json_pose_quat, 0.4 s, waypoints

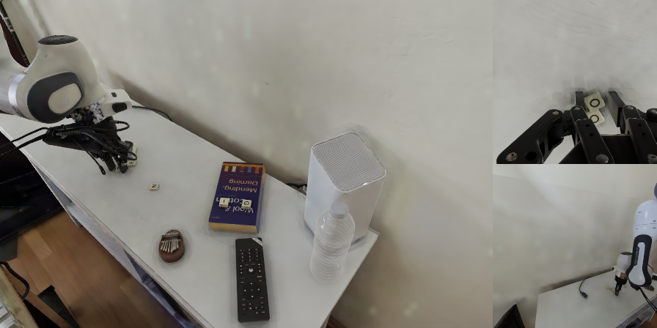R 392 62 14, 0 0 -100, -43 90 0, 29. Camera 181 -616 595, 52 50 -70, 66 -75 -5
{"arm": {"position": [0.392, 0.062, 0.014], "rotation": [0.002, -0.223, 0.975, 0.000], "gripper": 0.029}}

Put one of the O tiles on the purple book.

{"arm": {"position": [0.392, 0.060, 0.031], "gripper": 0.000}}
